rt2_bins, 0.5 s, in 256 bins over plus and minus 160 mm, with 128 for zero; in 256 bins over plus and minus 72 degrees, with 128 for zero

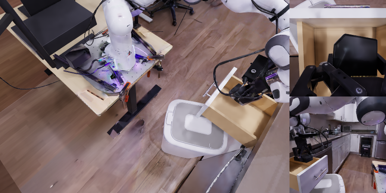R 627 155 -28, -25 0 -97, 0 100 0, 79. Camera 516 -398 626, -30 34 -89, 75 66 0

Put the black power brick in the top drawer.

0 128 128 81 128 128 128 141
